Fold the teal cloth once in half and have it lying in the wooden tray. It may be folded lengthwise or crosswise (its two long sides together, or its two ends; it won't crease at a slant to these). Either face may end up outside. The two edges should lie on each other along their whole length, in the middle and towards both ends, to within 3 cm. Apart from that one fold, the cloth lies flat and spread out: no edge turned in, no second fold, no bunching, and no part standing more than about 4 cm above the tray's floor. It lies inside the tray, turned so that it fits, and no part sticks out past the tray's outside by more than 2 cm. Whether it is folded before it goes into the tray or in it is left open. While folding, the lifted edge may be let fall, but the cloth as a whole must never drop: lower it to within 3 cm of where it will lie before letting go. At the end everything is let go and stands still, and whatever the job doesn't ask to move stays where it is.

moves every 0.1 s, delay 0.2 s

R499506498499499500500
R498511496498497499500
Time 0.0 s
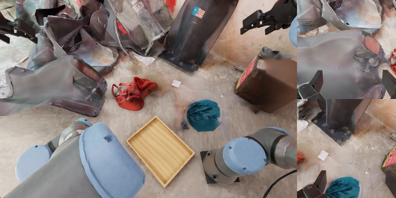C557 R596580374495586551600502505088 L394586365499589546600500502087

R497515494497496499500
R497514494497496498500
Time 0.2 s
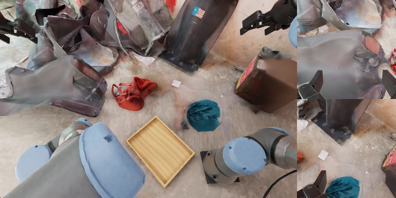C557 R596581374495586550600502506088 L394586365499589546600500502087

R497515493497497499500
R497515494497497499500
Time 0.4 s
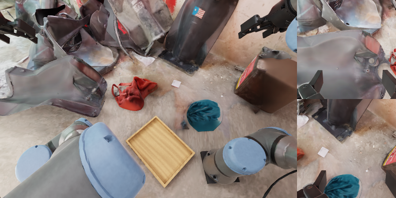C557 R595584373495587549600501509088 L394586365499589546600500502087

R497516494497497499500
R497515494497496498500
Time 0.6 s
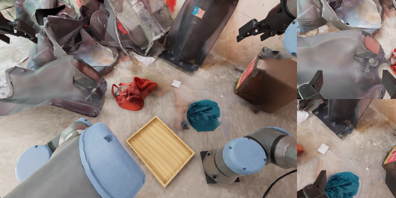C557 R595586371494588547599501511088 L394586365499589546600500502087

R497515493498496498500
R497515494498496499500
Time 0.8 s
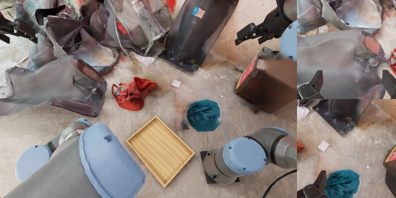C557 R594589370494589545599500513088 L394586365499589546600500502087

R497515494497496499500
R496515494497496499500
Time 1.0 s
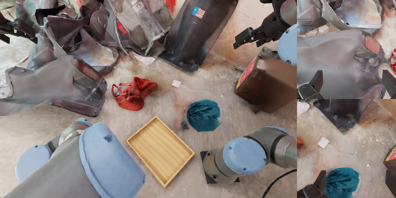C557 R594592369494590544599499515088 L394586365499589546600500502087

R497515494497497498500
R497516494497497499500
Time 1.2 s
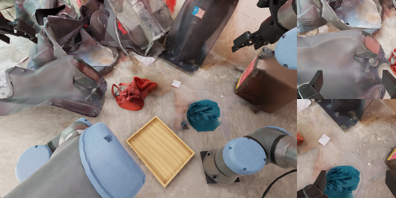C557 R593594368493590542598499517088 L394586365499589546600500502087

R497515494497497499500
R497515493497496499500
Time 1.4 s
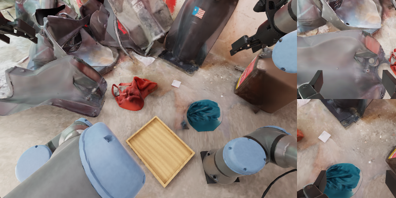C557 R592597367493591540598498520088 L394586365499589546600500502087

R497514494498496498500
R497515494497496499500
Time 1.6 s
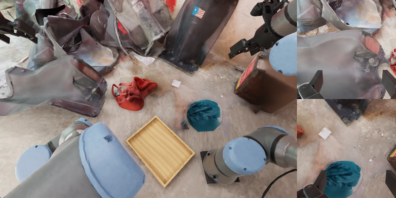C557 R592600366493592538598498522088 L394586365499589546600500502087

R497515494497496499500
R497515494497497499500
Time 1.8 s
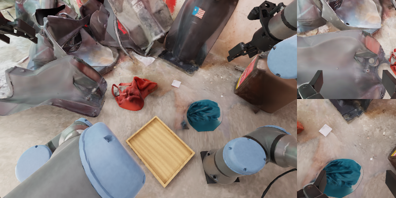C557 R591603365493593537597498524088 L394586365499589546600500502087

R497515494497497498500
R497515494497497498500
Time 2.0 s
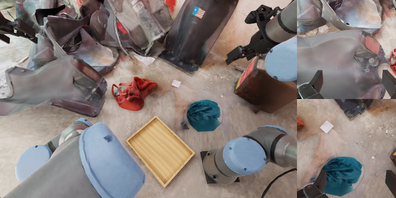C557 R591605364492593535596498526088 L394586365499589546600500502087

R497515494497496499500
R497515494497496499500
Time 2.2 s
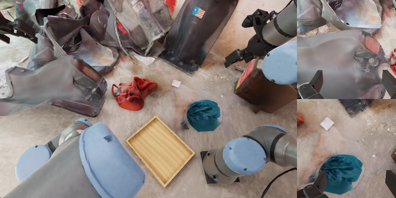C557 R590608363493594533596497529088 L394586365499589546600500502087

R497515494498496499500
R497515494498496499500
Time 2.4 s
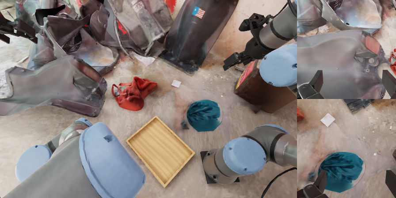C557 R589611362493595531595497531088 L394586365499589546600500502087

R497515494497496499500
R497515494497497499500
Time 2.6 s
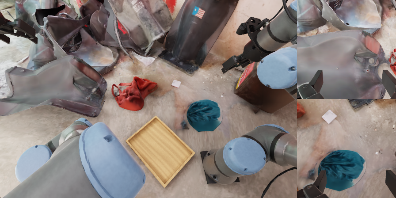C557 R589614360493595529594497533088 L394586365499589546600500502087

R497515494497497498500
R497515493497496498500
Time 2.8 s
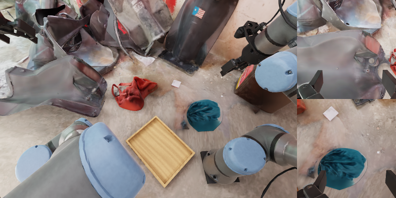C557 R589616360492596528594497535088 L394586365499589546600500502087

R497515494497496498500
R497515494497496499500
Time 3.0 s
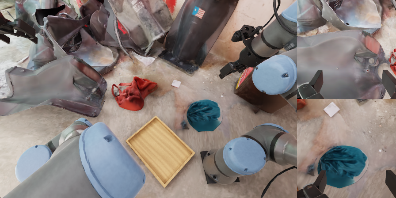C557 R588619358493596526593497537088 L394586365499589546600500502087

R497515494497497499500
R497515494497497499500
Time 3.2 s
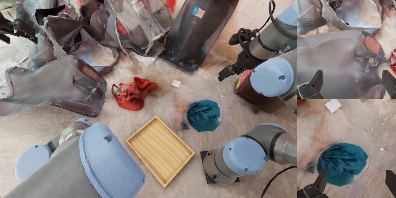C557 R588621357494597524592496540088 L394586365499589546600500502087

R497516494497497499500
R497515494497496499500
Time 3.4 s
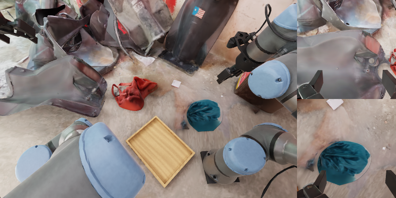C557 R587624356493597522591497542088 L394586365499589546600500502087

R496515494498496499500
R496515494498496498500
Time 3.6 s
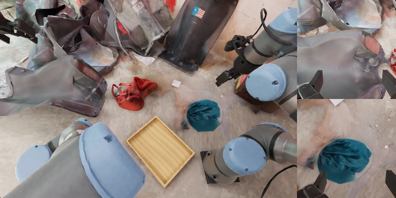C557 R586627355494598519590497544088 L394586365499589546600500502087

R497515494497496498500
R497514494497496499500
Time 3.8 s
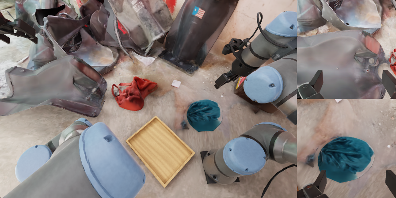C557 R586630354494598518589497546088 L394586365499589546600500502087

R497515494497496499500
R497515494497497499500
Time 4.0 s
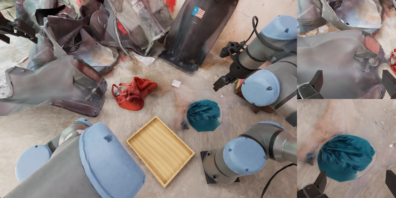C557 R585633353495599516587497548088 L394586365499589546600500502087

R497515494497497498500
R497516494497497499500
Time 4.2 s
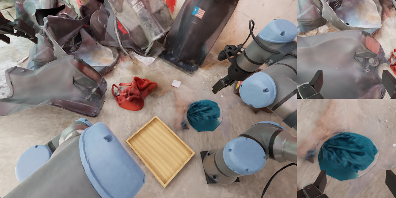C557 R585635352495599514587497550088 L394586365499589546600500502087

R497516494497496499500
R497515494497496499500
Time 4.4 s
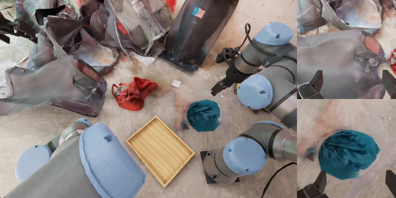C557 R584638350496599512585497552088 L394586365499589546600500502087

R497515494497496498500
R497514494498497499500
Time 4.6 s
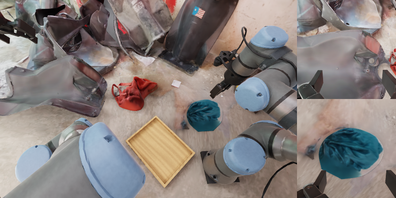C557 R584641349496599510584498554088 L394586365499589546600500502087

R498509497
R498508497499498499500
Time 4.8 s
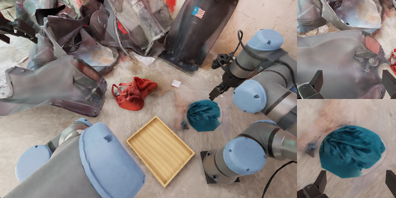C557 R583644348497600508583498556088 L394586365499589546600500502087

R498509497498497499500
R498511496498497499500
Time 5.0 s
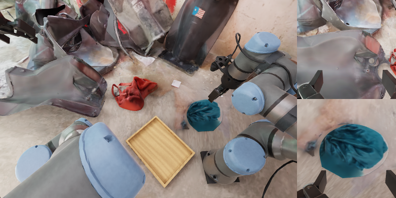C557 R583646347497600507582498557088 L394586365499589546600500502087

R498510496498498499500
R498509496498498499500
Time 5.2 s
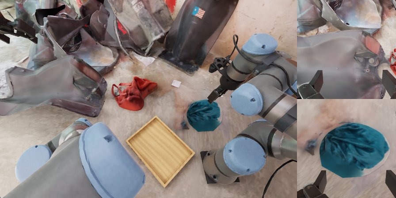C557 R582647347498600507581498558088 L394586365499589546600500502087

R499508497
R499508497499498500500
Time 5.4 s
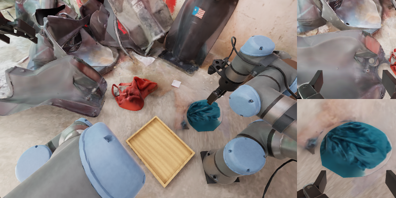C557 R582649346498600505580499560088 L394586365499589546600500502087

R499507498499498499500
R498506498
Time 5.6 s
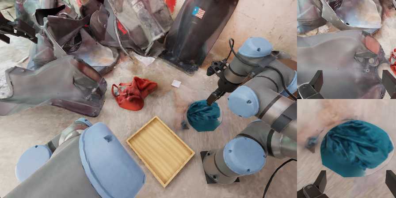C557 R582650345498600504580499561088 L394586365499589546600500502087

R499505498
R499505498499499500500
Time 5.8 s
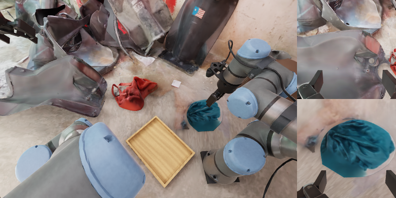C557 R581652345499600503579499562088 L394586365499589546600500502087

R499504498
R499504498
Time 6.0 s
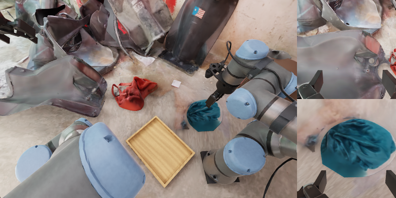C557 R581653345499600503578499562088 L394586365499589546600500502087

R500503498499499499500
R499503499
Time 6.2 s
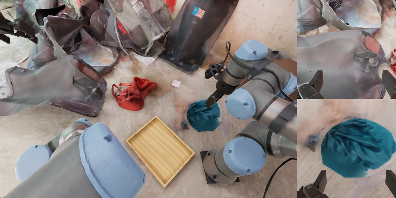C557 R581653344499600502578499563088 L394586365499589546600500502087

R499503499
R499502500
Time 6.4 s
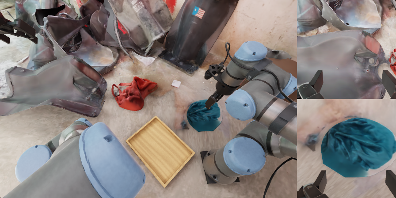C557 R581654344499600502578499563088 L394586365499589546600500502087

R500503499
R500502499499499500500
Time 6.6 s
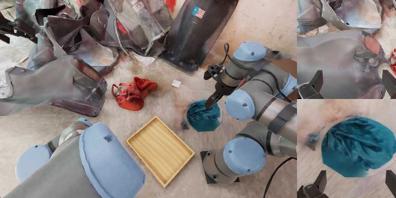C557 R581654344500600501577499563088 L394586365499589546600500502087

R500503499
R499502499
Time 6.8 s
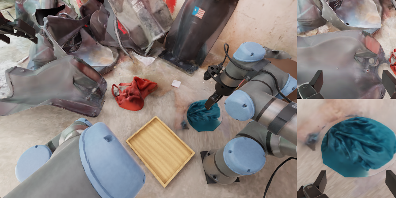C557 R581655344500600501577499563088 L394586365499589546600500502087

R499502500
R499503499
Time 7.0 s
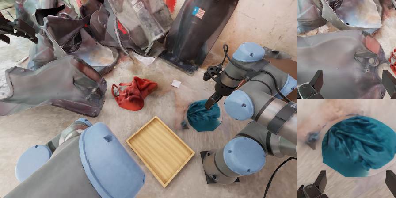C557 R581655343500600500577500564088 L394586365499589546600500502087

R500503499499499500500
R500502499
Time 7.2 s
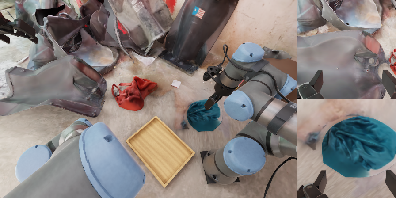C557 R581656343500600501577500564088 L394586365499589546600500502087

hold
hold
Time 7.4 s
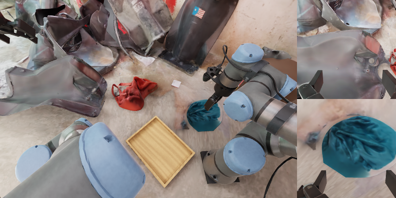C557 R581656343500600500577500564088 L394586365499589546600500502087

hold
hold
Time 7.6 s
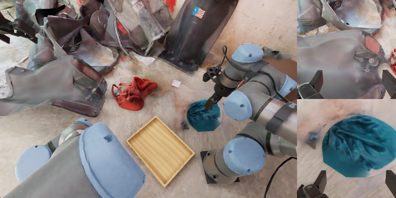C557 R581657343500600500576501565088 L394586365499589546600500502087

R496504498500500500477
R493509495500500499477
R491513493500500499478
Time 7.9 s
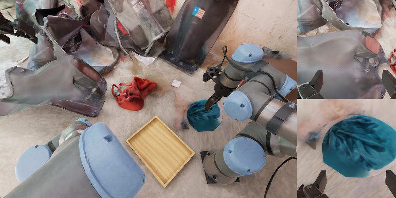C557 R580656343499600500576501565088 L394586365499589546600500502087

R492513493500500500493
R492513493
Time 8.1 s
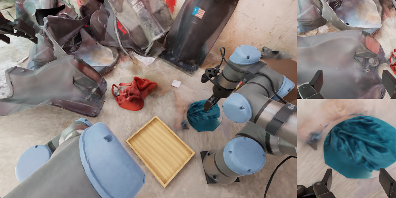C557 R579658342500600500576500565069 L394586365499589546600500502087

R491512492
R492511493
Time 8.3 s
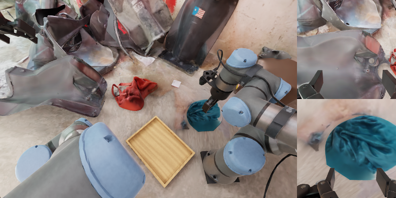C557 R578660341500600500576500565065 L394586365499589546600500502087

R492511493
R492512493
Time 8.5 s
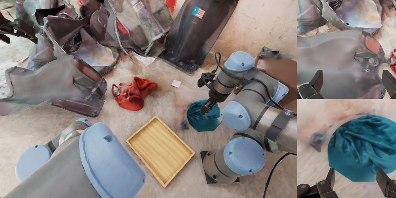C557 R576663340500600500576500565065 L394586365499589546600500502087

R491513492
R491513493500501500500
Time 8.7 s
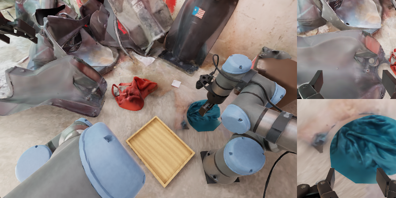C557 R574664339500600500576500565065 L394586365499589546600500502087

R491512493
R492512493
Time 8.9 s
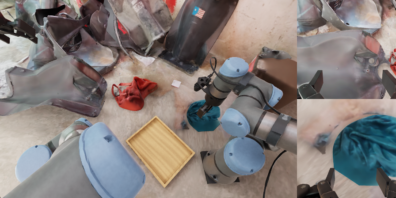C557 R573667337500600500576500564065 L394586365499589546600500502087

R493512493
R493512493
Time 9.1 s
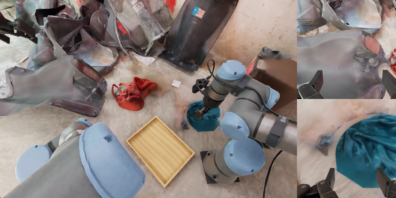C557 R571669336500600500577500564065 L394586365499589546600500502087

R493513494
R493514493
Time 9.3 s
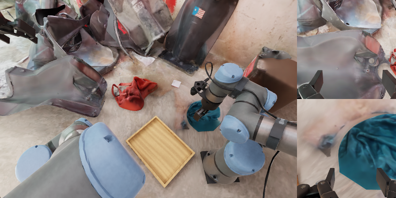C557 R570670335500600500577500564065 L394586365499589546600500502087

R493514494
R493512494
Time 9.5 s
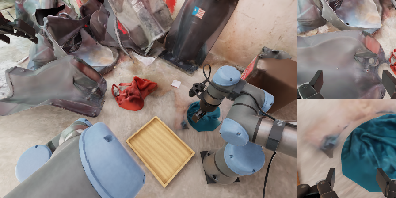C557 R568672334499600500577501564065 L394586365499589546600500502087

R494512495
R495511495
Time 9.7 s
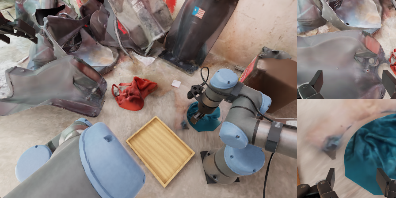C557 R567675333499600500577501564065 L394586365499589546600500502087

R497511496
R499510498
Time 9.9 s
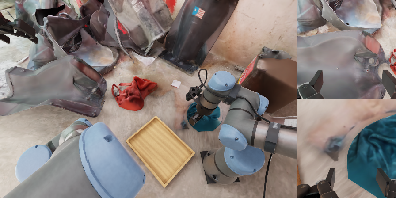C557 R565677332499600500577501564065 L394586365499589546600500502087

R500510499
R500509499
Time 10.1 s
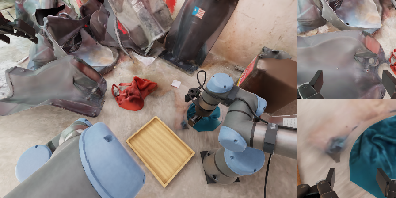C557 R565679331499600500577501564065 L394586365499589546600500502087

R500508499
R500507499
